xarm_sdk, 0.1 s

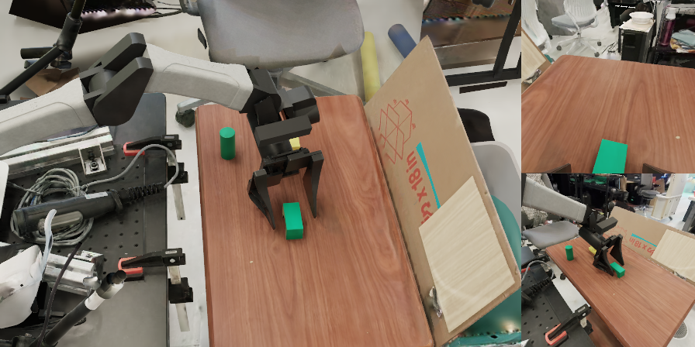R 560 -23 22, 25 -90 -34, -96 -27 -1, 74. Camera 452 -809 1009, 4 67 -74, 100 -6 0
arm.set_servo_cartesian([560.2, -23.4, 21.7, -178.5, -69.9, -76.0])
arm.set_gripper_position(846)

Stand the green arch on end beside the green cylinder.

arm.set_servo_cartesian([560.6, -21.2, 22.1, -179.8, -69.5, -74.3])
arm.set_gripper_position(848)
